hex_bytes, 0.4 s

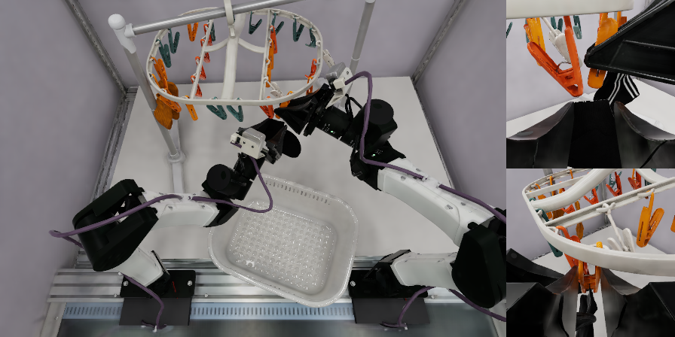R 48 512 450, -84 -18 52, 50 15 85, 18. L 26 564 438, 49 -38 79, 85 2 -52, 40. Camera 856, -4 87 49, 100 4 0

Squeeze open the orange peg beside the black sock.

8047FF801800800800FFF8007FA7FE800800800C46
